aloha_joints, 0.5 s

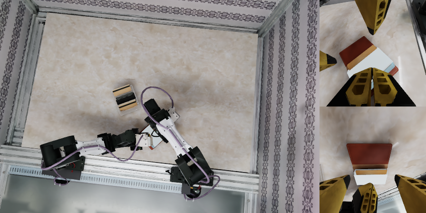R joints 38 94 60 -58 -4 78, 198 -131 56, -7 1 -100, -64 -77 4, 92. L joints -64 103 36 29 6 14, 154 -84 31, 23 -75 -62, -97 -18 -14, 0. Camera 55 -150 1451, 18 2 -98, 11 -99 0
[-1.113, 1.789, 0.626, 0.501, 0.101, 0.247, 0.00, 0.657, 1.641, 1.043, -1.011, -0.065, 1.364, 0.99]

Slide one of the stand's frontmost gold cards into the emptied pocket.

[-1.115, 1.780, 0.626, 0.465, 0.094, 0.245, 0.00, 0.658, 1.647, 1.046, -1.000, -0.062, 1.369, 1.00]
